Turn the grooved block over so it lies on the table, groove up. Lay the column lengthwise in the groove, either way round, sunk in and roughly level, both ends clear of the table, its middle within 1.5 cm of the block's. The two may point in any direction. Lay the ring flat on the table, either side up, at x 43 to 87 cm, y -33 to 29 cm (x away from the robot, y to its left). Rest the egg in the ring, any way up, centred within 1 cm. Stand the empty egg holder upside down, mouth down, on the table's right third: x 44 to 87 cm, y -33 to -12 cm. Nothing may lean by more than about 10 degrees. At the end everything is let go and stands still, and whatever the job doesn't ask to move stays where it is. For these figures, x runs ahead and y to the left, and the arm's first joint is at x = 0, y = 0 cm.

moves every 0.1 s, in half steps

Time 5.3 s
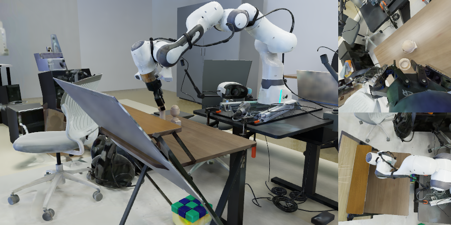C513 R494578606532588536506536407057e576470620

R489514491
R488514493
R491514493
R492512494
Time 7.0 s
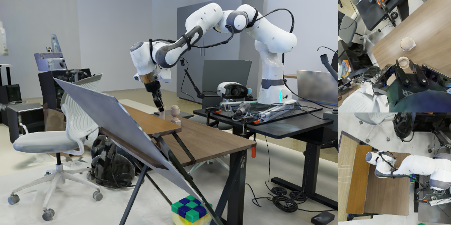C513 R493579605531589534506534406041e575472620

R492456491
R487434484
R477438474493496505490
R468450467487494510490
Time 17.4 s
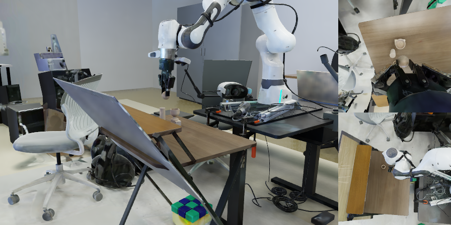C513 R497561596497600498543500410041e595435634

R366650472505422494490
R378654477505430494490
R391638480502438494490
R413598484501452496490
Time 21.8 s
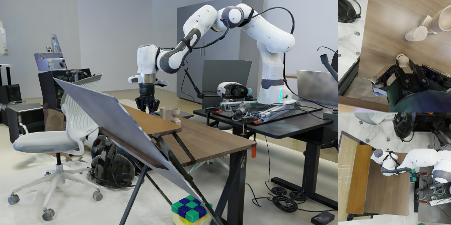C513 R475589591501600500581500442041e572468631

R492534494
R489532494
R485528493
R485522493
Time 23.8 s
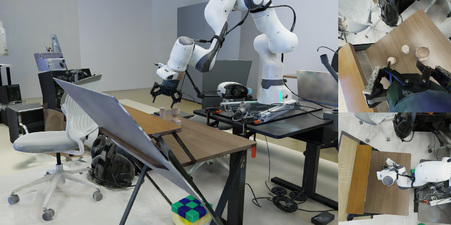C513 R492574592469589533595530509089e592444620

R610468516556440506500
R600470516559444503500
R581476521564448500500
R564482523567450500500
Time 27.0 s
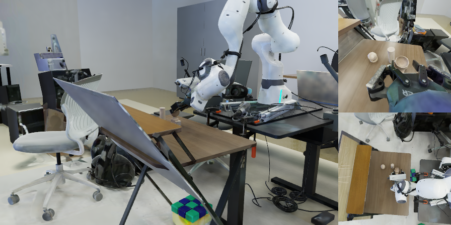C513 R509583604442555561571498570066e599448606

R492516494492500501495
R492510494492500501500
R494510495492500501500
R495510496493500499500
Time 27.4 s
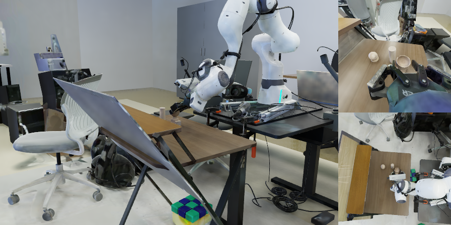C513 R508584604442556560571499570063e599449605

R497510500494500501460
R499506502497500500460
R500504500499500502460
R503502500500500500460
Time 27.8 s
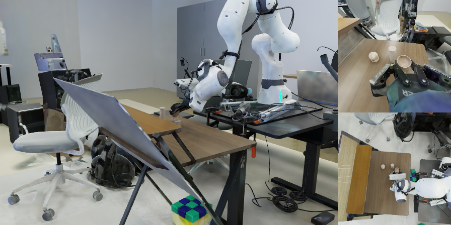C513 R507584604442557559571500570049e598449605

R503502500500500500460
R503502500500500500460
R503502500500500500460
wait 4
R503494500
R503484500
R503458502495500493490
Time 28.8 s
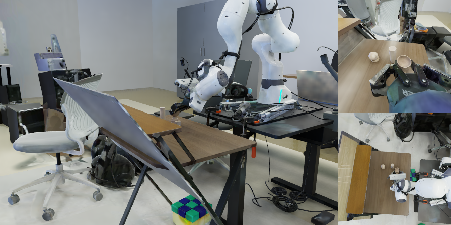C513 R507584604442557559571501570049e598448606

R502434507489500488490
R502416517477500477490
R507406533467502464490
R509422553459502455490
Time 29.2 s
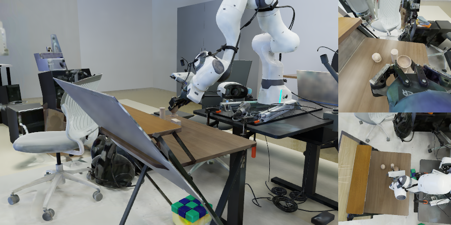C513 R505578604448568552571502570049e599442613

R512442566455502451490
R514466575453500450490
R517484578453500450490
R515496581452498451490
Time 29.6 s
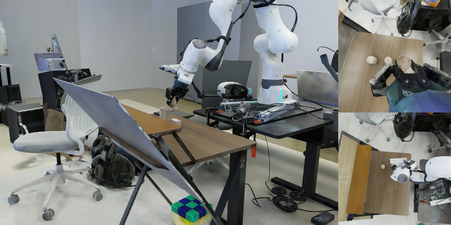C513 R504575615468588534573500568049e597435629

R511498583452496451490
R509498582451496453490
R506496579451494456490
R504494569451494456490
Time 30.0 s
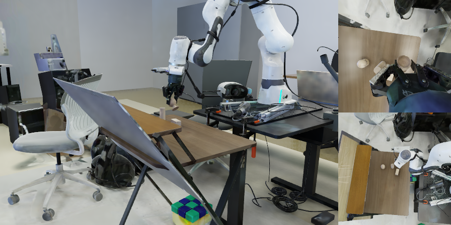C513 R505578629490599511574500567049e593435645

R501494560452494454490
R498506544451494453490
R492518529446494452490
R490546515446494452490
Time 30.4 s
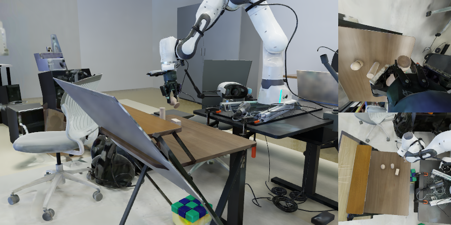C513 R506579640513599490574497567049e588439659

R487570507445494454490
R485580496452494461490
R482580488455494469490
R481562479467496481490
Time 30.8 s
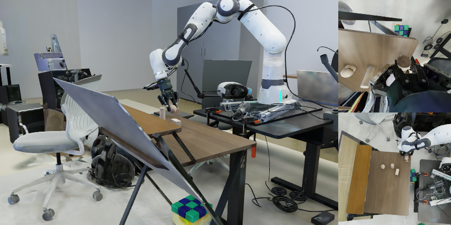C513 R507593644530592474574495568049e578453668

R482542475476496488490
R484516472481496495490
R488500473484496498490
R493500474486496499490
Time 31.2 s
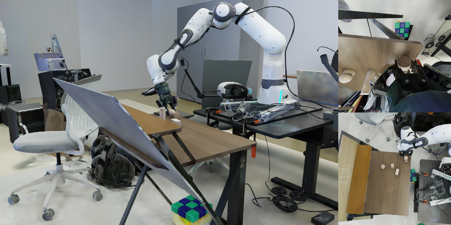C513 R505597644533590471574495567049e575460670

R500500500500500500490
hold
hold
hold
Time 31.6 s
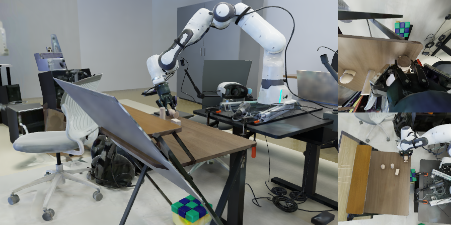C513 R505597644533590471575494566049e575460670

hold
R500500500500498500540
R500498500500498500540
R499492502502498504540
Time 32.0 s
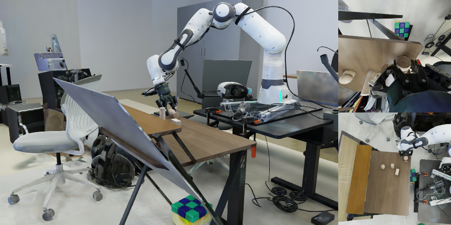C513 R505598645533590471575494566060e575460669

R496482502503498505534
R497476500513496516525
R500470500524496524516
R510470497534496535507
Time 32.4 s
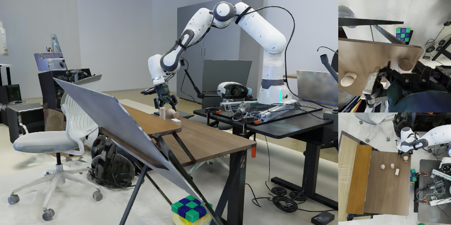C513 R502599646525594477574497567089e576458667

R518466494541496538500
R528464494544498541500
R532464495544498541500
R534464496543498542500
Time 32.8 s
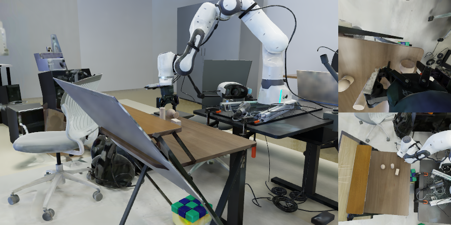C513 R501599645504600499573498568089e579450656

R532466498543500542500
R530468498542500544500
R529470495542500544500
R526472493540502542500
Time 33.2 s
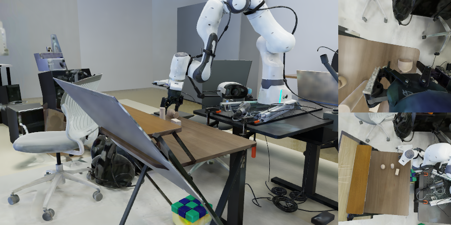C513 R503597645481596522571498570089e584447635

R523480493537502540500
R512486494528502532500
R504494498531502535500
R499500504535502536500
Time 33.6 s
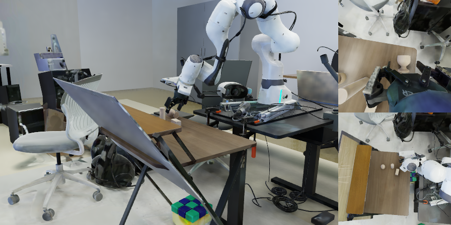C513 R505594643466587535571499570089e592450611

R496504512540500540500
R494508511542500541500
R490514513534500535500
R485518519526502528500
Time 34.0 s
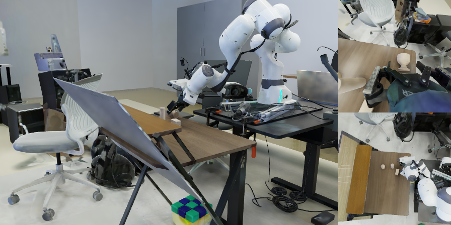C513 R506594642451571551570497571089e608470585

R484516523515502520500
R484510523507504513500
R485504519501504508500
R487500513499506504500
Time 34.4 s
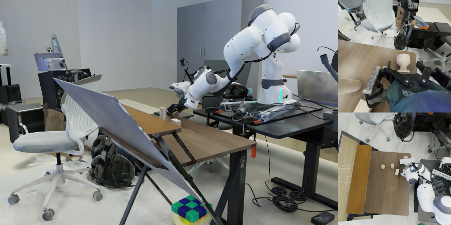C513 R505596644446564554569497572089e613481579

R492500507498506503500
R495502503496506502500
R499504504497506500500
R501506506
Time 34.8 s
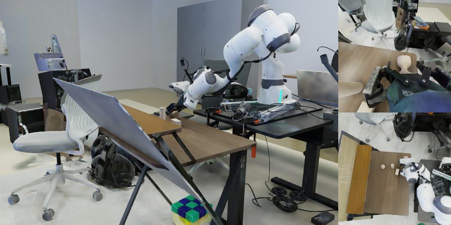C513 R504595645446564554570499571089e613482579

R501506506
R503508502
R504506501
R504504498
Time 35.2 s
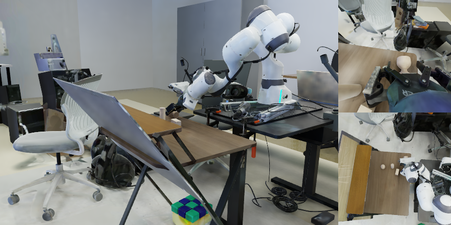C513 R504596645446564555571499570089e612482579

R504500498
R504498498
R504496498
R504496498
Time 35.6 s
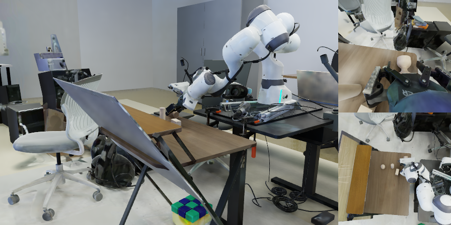C513 R504596645447564555571499570089e612482579

R503498500
R504498501
R503500502
R505500504
R505500504
R503500502
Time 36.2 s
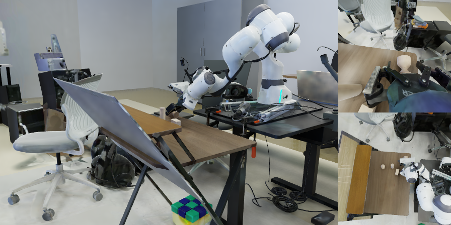C513 R504596645447564555572499570089e612481579

hold
hold
hold
hold
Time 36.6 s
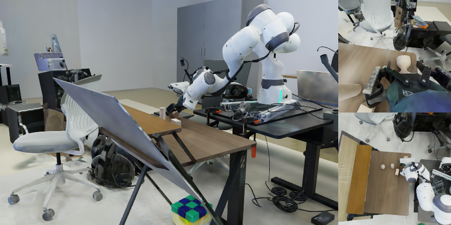C513 R504596645447564555572499570089e612481579

R501500498500500500460
R500500500500500500460
R500500500500500500460
R500500500500500500460
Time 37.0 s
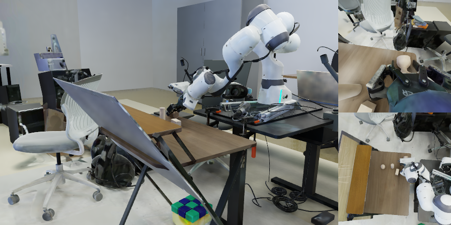C513 R504596645447564555572499570063e612481579

R500500500500500500460
R500500500500500500460
R500500500500500500460
R500500500500500500460
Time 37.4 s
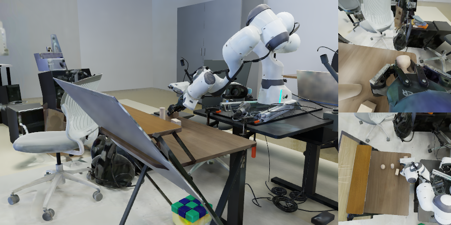C513 R504596645447565555572499570048e612481579

R500500500500500500460
R500500500500500500460
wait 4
R500492500
R500484500
R500466500495500496490
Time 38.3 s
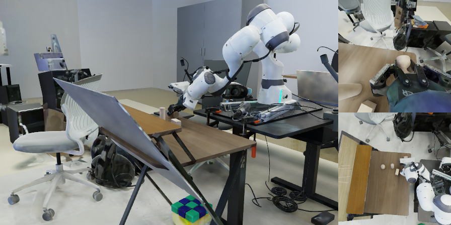C513 R504596645447565555572499570048e611479580

R500450500491498493490
R500452500481500482490
R501460498470500473490
R502474497461502466490
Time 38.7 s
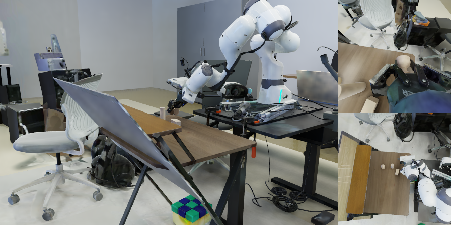C513 R505591645452572550571498571048e606467588

R502482494456502462490
R499484489453502460490
R492480481453500463490
R491478480455498464490
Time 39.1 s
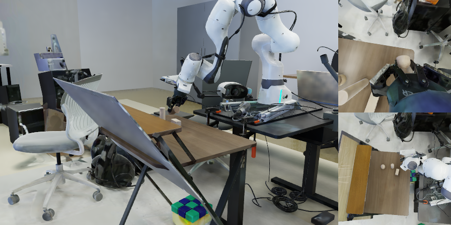C513 R505591645469589533572499570048e592446618

R494482482457498464490
R504496485459500462490
R515516481460500460490
R522534476460502458490
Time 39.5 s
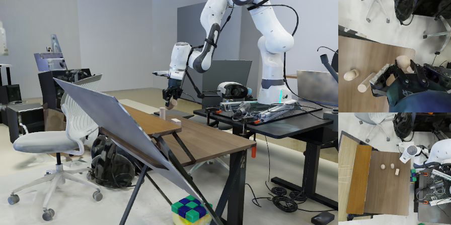C513 R503584645485598513571502571048e590437647

R522544472458502456490
R521548468458502456490
R516552467455504457490
R512558466455504457490
